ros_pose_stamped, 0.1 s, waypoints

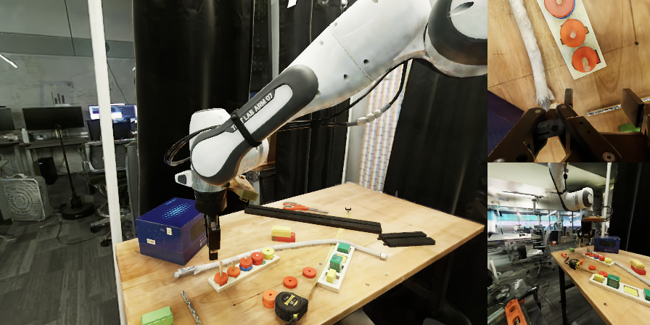R 610 132 110, 2 0 -100, -85 52 -1, 50. Camera 134 472 482, 70 -67 -25, -70 -72 -2
pose: {position: {x: 0.6100, y: 0.1318, z: 0.1098}, orientation: {x: -0.488, y: 0.873, z: -0.003, w: 0.008}}
gripper: {position: 0.0496}

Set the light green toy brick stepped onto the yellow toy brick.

pose: {position: {x: 0.6070, y: 0.1633, z: 0.1065}, orientation: {x: -0.475, y: 0.880, z: -0.003, w: 0.000}}
gripper: {position: 0.0489}
